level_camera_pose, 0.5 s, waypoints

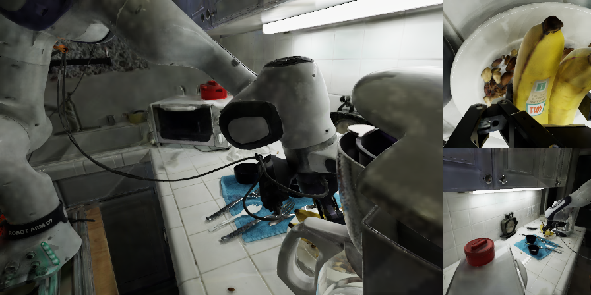R 194 349 376, 28 96 -2, 8 0 100, 65. Camera 388, -3 37 93, 100 8 0
R548587344528596498508500600065

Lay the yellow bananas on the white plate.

R550589344531595497509500600065
